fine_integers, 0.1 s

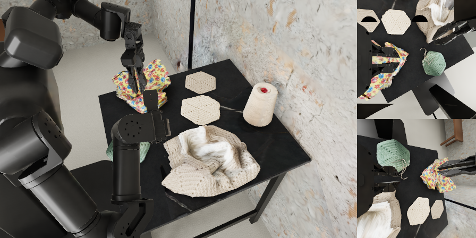R 347 -36 87, 9 52 -85, 98 -18 0, 19. L 342 187 125, -1 -22 -98, -88 47 -10, 16. Camera 194 -668 924, 23 61 -76, 93 -36 0
34711,-3612,8695,-20885,-17430,-5968,1878,34222,18685,12525,15328,-25906,2845,1640

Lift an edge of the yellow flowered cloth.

34722,-3630,8701,-20878,-17463,-5975,2000,33152,17288,10524,12583,-27402,2050,1700
